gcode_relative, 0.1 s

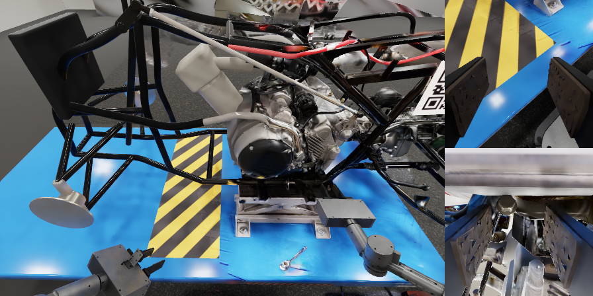R 564 -405 208, 98 -4 -21, 3 100 -1, 38. L 334 209 172, 55 -50 -67, -67 -74 1, 46. Base. Camera 83 0 863, 74 -1 -68, -1 -100 0

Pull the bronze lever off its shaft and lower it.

T1 G91 G1 X-2.8 Y0.0 Z16.4 A0.4 B-0.2 C-0.1 S37.3
T2 G91 G1 X-0.2 Y0.0 Z-0.3 A0.0 B0.0 C0.0 S45.9
